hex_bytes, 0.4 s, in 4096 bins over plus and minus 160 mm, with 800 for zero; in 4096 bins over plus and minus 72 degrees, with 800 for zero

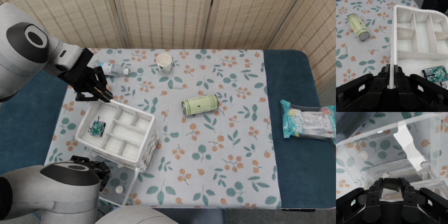R -218 694 100, 21 94 28, -80 0 61, 31. L -203 613 315, 55 81 -22, -36 0 -93, 8. Camera 862, -1 92 39, 100 1 0

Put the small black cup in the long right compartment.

5337514C37A785D6F8FFA800800800800800800FEF
